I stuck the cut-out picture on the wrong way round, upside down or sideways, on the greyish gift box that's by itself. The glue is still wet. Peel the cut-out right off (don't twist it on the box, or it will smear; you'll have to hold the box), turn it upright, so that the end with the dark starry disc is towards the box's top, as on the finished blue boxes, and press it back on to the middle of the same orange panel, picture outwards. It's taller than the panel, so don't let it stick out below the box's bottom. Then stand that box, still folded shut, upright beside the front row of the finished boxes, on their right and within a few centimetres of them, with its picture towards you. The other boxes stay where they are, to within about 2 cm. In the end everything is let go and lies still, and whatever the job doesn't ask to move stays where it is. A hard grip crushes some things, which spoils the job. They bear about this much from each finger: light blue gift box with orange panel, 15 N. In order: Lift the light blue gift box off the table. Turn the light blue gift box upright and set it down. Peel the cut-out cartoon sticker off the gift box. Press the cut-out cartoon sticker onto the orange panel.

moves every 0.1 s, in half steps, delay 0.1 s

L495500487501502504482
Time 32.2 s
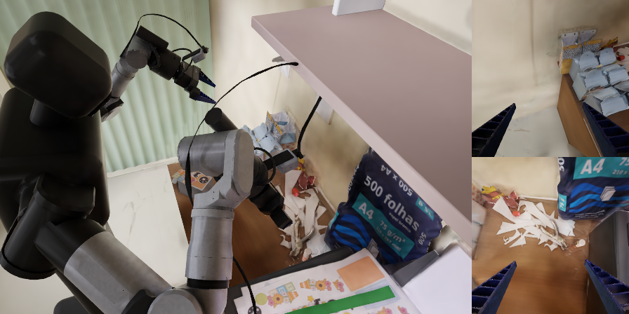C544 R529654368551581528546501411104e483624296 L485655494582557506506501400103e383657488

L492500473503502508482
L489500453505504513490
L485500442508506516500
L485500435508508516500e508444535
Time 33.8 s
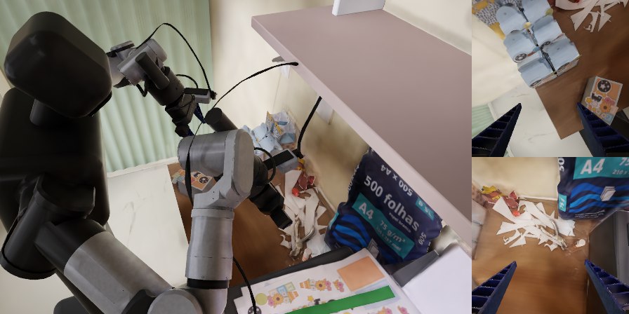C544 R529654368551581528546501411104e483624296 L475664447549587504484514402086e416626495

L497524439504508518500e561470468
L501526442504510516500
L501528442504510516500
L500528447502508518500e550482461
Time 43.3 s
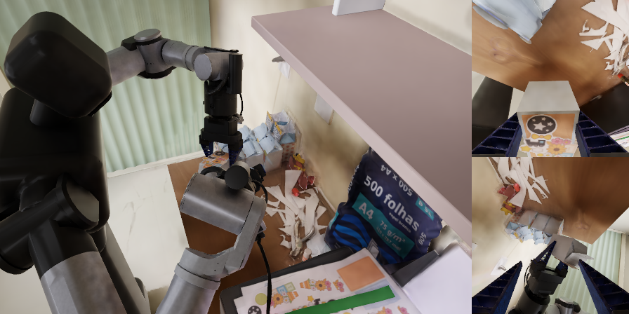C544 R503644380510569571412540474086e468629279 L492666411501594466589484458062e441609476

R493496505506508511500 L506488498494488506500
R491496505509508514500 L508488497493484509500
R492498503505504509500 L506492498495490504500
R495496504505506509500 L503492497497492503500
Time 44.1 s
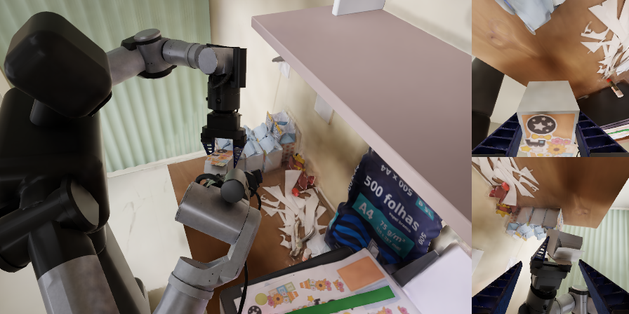C544 R500643382507564576404526488086e465632277 L494662410500592460596489474062e441609476

R495496504505504509500 L504492499497492503500
R495496504505504509500 L504492499497494503500
R495496504506506511500 L506492498496490506500
R495498504505506507500 L504492499497492503500
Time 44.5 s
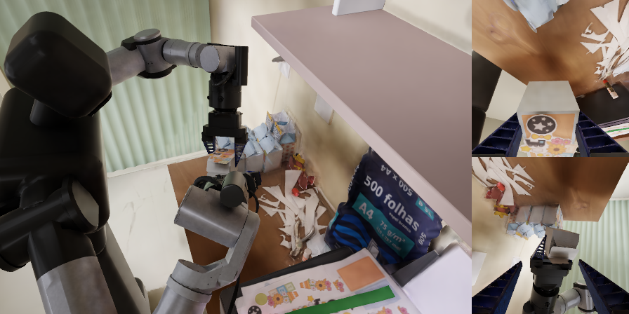C544 R499643383506562579402518493086e463634277 L495661410500591457598491481062e441608476

R493498505505506509500 L503492497497494503500
R493496505506506511500 L503490497496492506500
R494496502505504507500 L504492499495494504500
R494496502505504509500 L504492499495494504500
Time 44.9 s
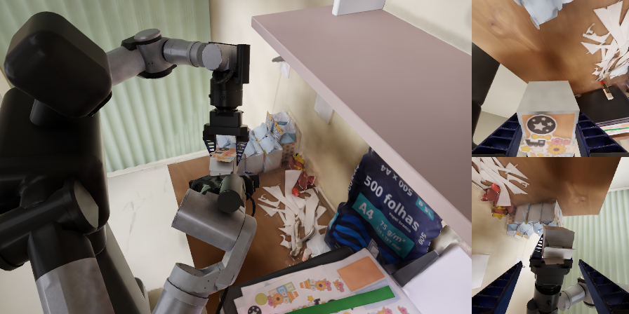C544 R498643384505559580401512497086e462635276 L495660410499590456599494486062e441608475

R493496505507506512500 L504492499496490506500
R495498504505504507500 L504494499498492505500
R495498504505504507500 L503492497497494503500
R493496505506506511500 L503490497496490506500
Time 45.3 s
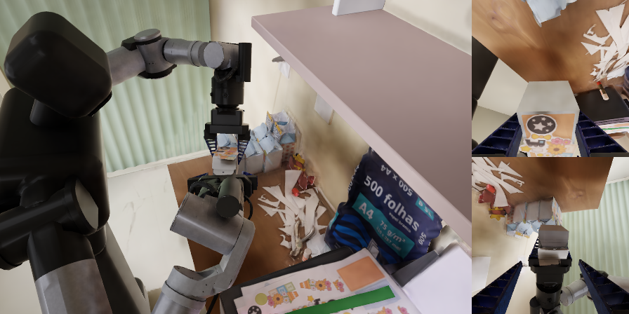C544 R496642384504557582400506501086e461636276 L496659410499589454600497491062e441608475

R495496504505504509500 L503492497495492504500
L504496499
hold
hold
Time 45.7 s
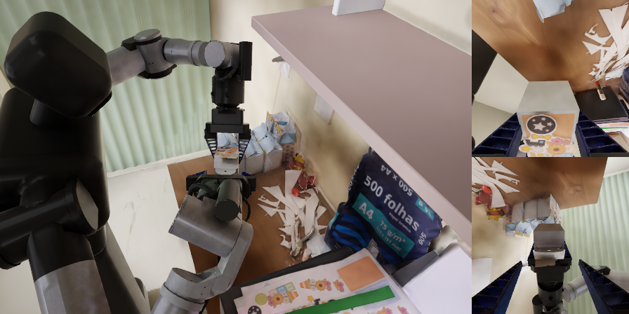C544 R496642385504555584400501503086e460638276 L496658409499588452600499496062e441609475

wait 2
R501506508
R504512516500502500500
R501516521
R499516522
R497516522
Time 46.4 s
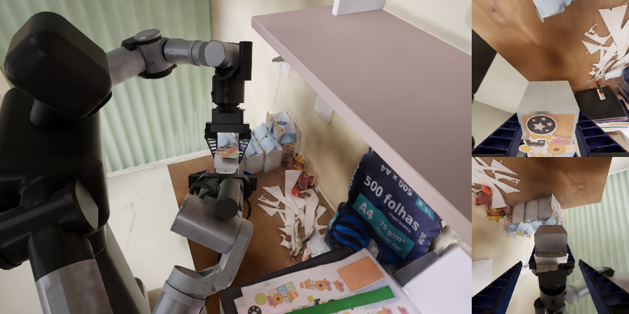C544 R497643387505555584400501505086e461638277 L496658409499587451600499496062e441609475

R497516522
R497510514
R498508513
R499510515
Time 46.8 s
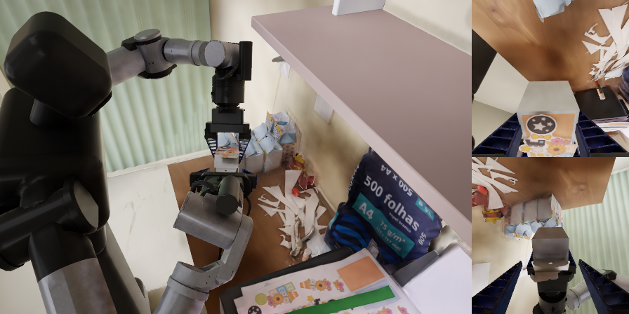C544 R497646391504555584400501505086e462639278 L496658409499587451600499496062e441609475

R498508511
R498508511
R500508513
R499506509
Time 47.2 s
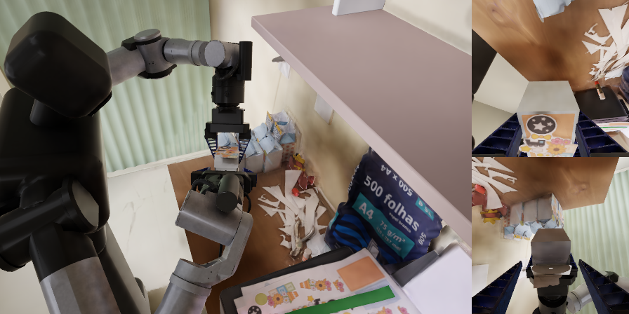C544 R497648394505555584400501505086e464640280 L496658409499587451600499496062e441609475

R499506509498500501495
R500508511498500501495
R498506507499500498495
R500506506499500498495
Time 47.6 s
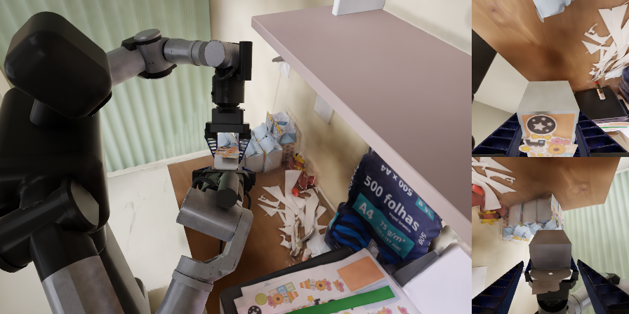C544 R497649395505555583400501505081e465640281 L497658409499587451600499496062e441609475

R498506507500498500495
R497506510500498500495
R499506509
R498504507
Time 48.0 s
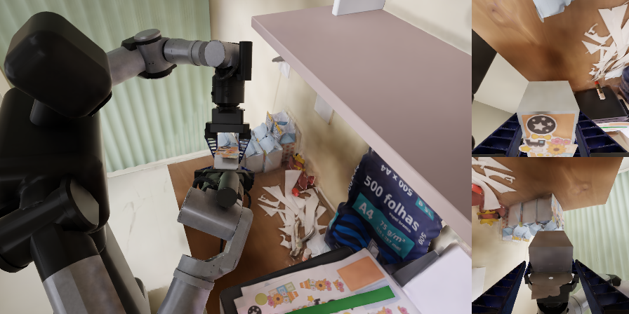C544 R497650397505555583400501505075e465641282 L497658409499587451600499496062e441609475

R498504505
R498506507
R498504507
R498504507
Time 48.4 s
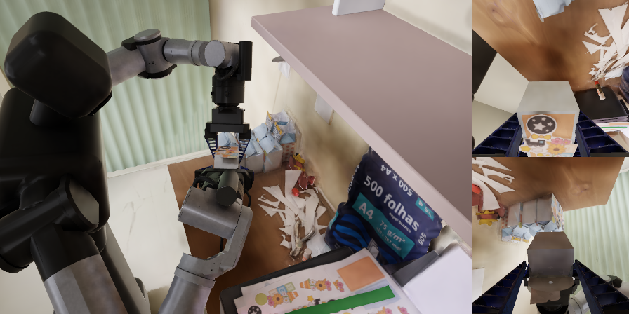C544 R497650398505555583400501505074e466641282 L497658409499587451600499496062e441609475

R500506506
R499504504
R499504504
R500506506
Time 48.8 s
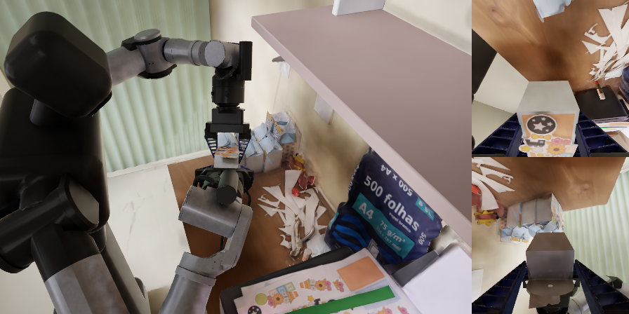C544 R497651399504555583400501504074e466641283 L497658409499587451600499496062e441609475

R500504506
R500504506
R500506506
R498506505
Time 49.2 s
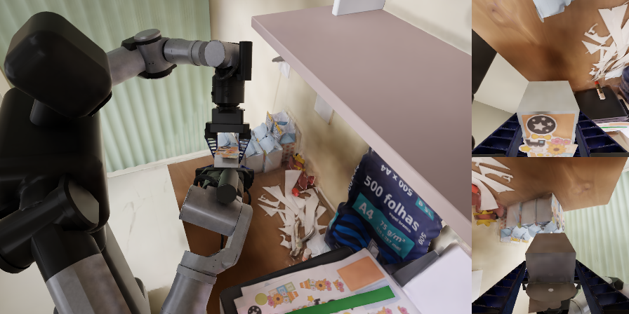C544 R497652400505555583400501505074e467642284 L497658409499587451600499496062e441609475

R499502503
hold
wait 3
R498502501500500500495
R500500500500500500495
